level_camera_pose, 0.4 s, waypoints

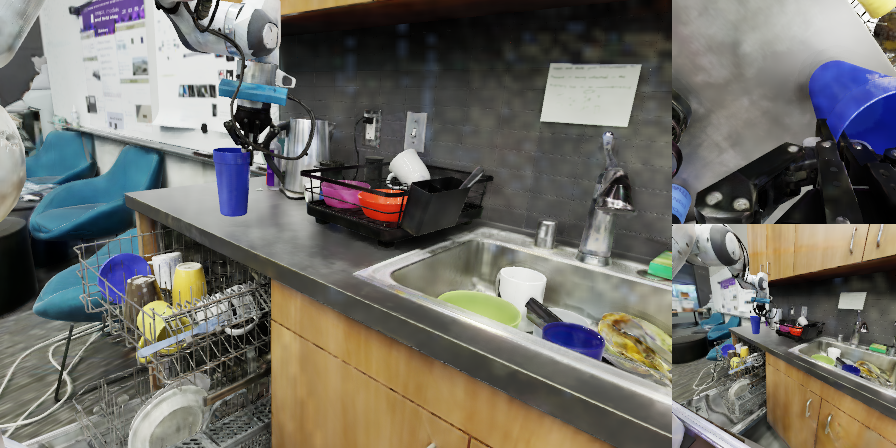R -193 147 1016, -10 99 5, -99 -10 -3, 4. Camera 304, 1 28 96, 100 -4 0
R452537504490599505401490497004

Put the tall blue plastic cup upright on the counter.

R453541505491599507400491498000
